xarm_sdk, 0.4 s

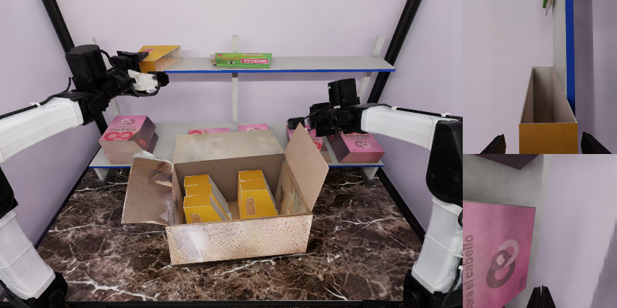R 537 -267 197, 80 20 -57, 55 13 82, 0. L 528 248 391, 91 -41 0, 0 0 -100, 63. Camera -173 0 653, 76 1 -65, 0 -100 -1
right.set_servo_cartesian([536.9, -267.1, 197.0, 124.5, -0.1, 103.7])
right.set_gripper_position(0)
left.set_servo_cartesian([528.3, 248.1, 391.4, -90.0, -0.1, -114.2])
left.set_gripper_position(590)

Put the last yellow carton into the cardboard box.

left.set_servo_cartesian([535.7, 248.8, 395.2, -89.8, 0.6, -113.4])
left.set_gripper_position(416)
